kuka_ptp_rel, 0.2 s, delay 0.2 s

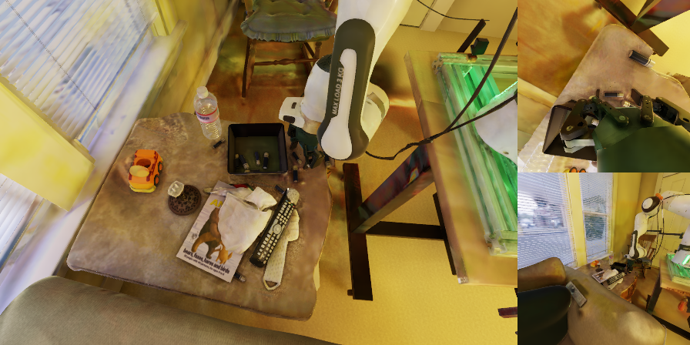R joints -15 63 10 -131 19 198 -61, 409 -41 11, 7 5 -100, -54 84 0, 74. Camera 496 383 721, 4 -45 -89, -100 -9 0

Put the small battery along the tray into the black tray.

PTP_REL {A1 0.12, A2 -0.05, A3 -0.08, A4 0.01, A5 0.04, A6 -0.08, A7 0.07}
GRIP(29.8)
